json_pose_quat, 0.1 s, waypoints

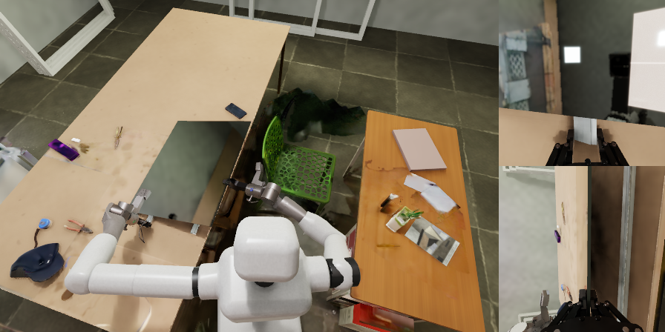R 498 134 145, 47 82 -33, -11 -31 -94, 5. L 350 538 23, 17 -6 -98, -32 -95 0, 30. Camera -151 45 1288, 54 -3 -84, -6 -100 -1
{"right": {"position": [0.498, 0.134, 0.145], "rotation": [0.555, -0.793, 0.188, -0.165], "gripper": 0.005}, "left": {"position": [0.350, 0.538, 0.023], "rotation": [0.016, 0.983, -0.164, 0.087], "gripper": 0.030}}

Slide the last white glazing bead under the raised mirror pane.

{"right": {"rotation": [0.556, -0.793, 0.187, -0.165], "gripper": 0.000}, "left": {"position": [0.353, 0.537, 0.022], "rotation": [0.014, 0.982, -0.161, 0.093], "gripper": 0.000}}
